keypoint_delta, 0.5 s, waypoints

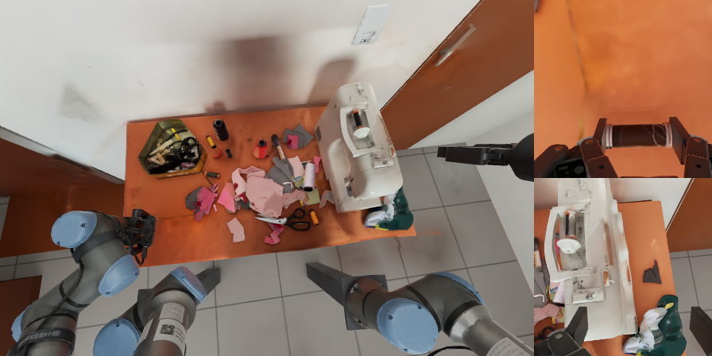R 405 385 174, -3 89 46, 100 1 4, 88. L -397 765 24, 0 100 0, 0 0 -100, 57. Camera 806, 2 96 28, 100 -2 0

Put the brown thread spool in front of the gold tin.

L492501494502501540497501461
